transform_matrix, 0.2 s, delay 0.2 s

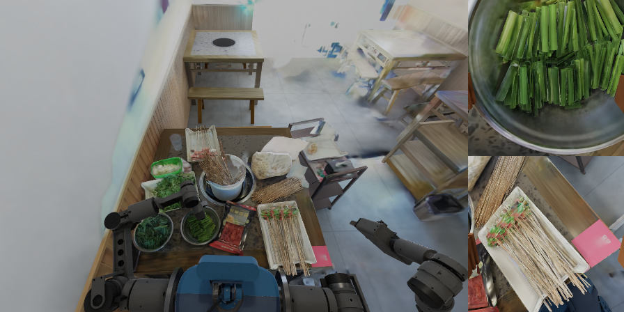R 219 -484 426, 56 3 -83, -51 -77 -37, 68. L 383 179 144, 3 -6 -100, -86 -50 0, 68. Camera -49 -9 1147, 64 1 -77, 4 -100 2
right matrix: 0.650 -0.512 0.562 0.219 -0.633 -0.773 0.029 -0.484 0.419 -0.375 -0.827 0.426; gripper: 0.068
left matrix: 0.504 -0.863 0.028 0.383 -0.862 -0.504 -0.056 0.179 0.062 0.004 -0.998 0.144; gripper: 0.068

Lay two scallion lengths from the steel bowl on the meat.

right matrix: 0.651 -0.511 0.562 0.219 -0.633 -0.773 0.030 -0.484 0.419 -0.376 -0.826 0.426
left matrix: 0.509 -0.860 0.031 0.384 -0.858 -0.510 -0.058 0.174 0.066 0.003 -0.998 0.137
